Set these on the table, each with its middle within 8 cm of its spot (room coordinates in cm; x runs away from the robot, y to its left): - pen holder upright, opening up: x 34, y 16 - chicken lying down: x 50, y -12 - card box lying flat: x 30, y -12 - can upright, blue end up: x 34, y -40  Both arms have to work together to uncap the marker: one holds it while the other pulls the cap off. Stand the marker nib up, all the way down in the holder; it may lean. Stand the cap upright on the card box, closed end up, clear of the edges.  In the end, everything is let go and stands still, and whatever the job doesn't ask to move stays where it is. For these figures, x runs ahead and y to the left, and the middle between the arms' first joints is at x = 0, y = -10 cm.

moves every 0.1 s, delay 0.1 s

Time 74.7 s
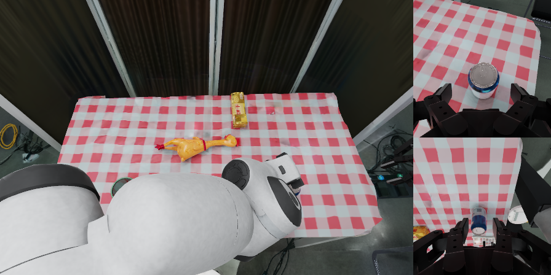C561 R630653307452588499501499400037e579552232 L568679308555581520533501406085e471560248

L502488495498501506500
L501485497497500507500
L497487500497499507500
L495484500497499509500
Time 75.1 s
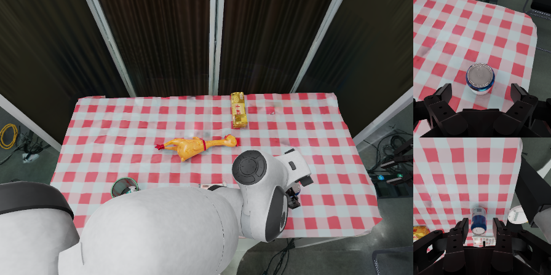C561 R630653307452588499501499400037e579552232 L568674307548586517533500405085e467557242

L498486498498499509500
L498473499496500514500
L495466501494500517500
L498474501496499512500
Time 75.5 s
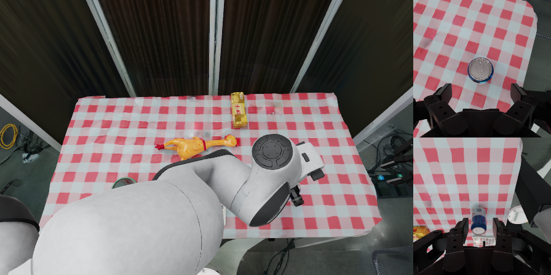C561 R630653307452588499501499400037e579552232 L566667306534593512533500405085e463555239

L502490501499500504500
L501509498
L500506500
L502496502
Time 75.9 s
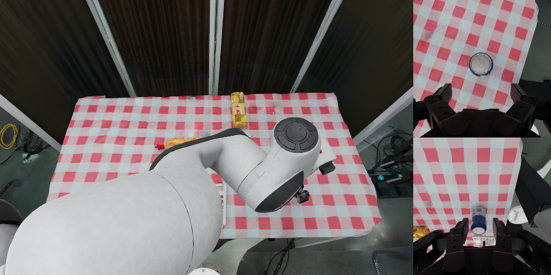C561 R630653307452588499501499400037e579552232 L566663306527596509533500406085e461555239

hold
hold
hold
hold
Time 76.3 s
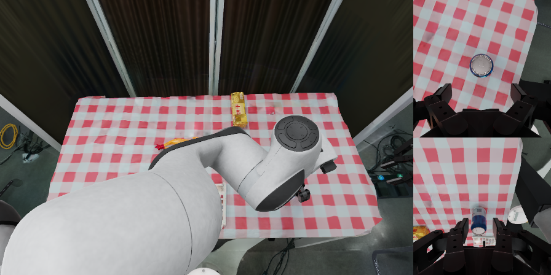C561 R630653307452588499501499400037e579552232 L566662306527596510533500406085e461555239

hold
hold
hold
hold
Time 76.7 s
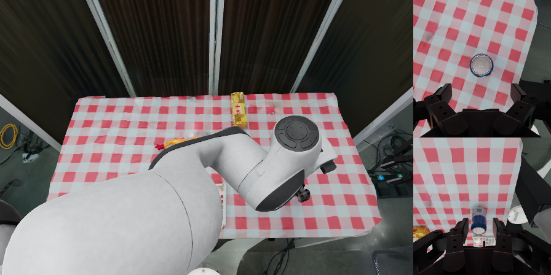C561 R630653307452588499501499400037e579552232 L566662306527596510533500406085e461555239

hold
hold
hold
hold
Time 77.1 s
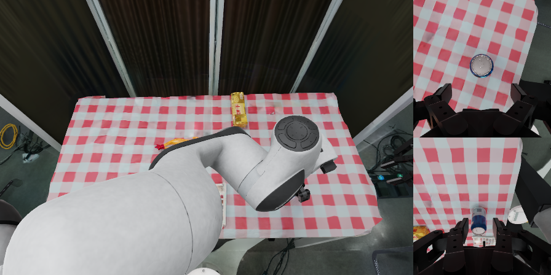C561 R630653307452588499501499400037e579552232 L566662306527596510533500406085e461555239

hold
hold
hold
hold
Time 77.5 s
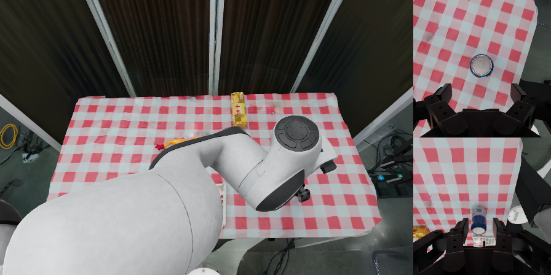C561 R630653307452588499501499400037e579552232 L566662306527596510533500406085e461555239

done
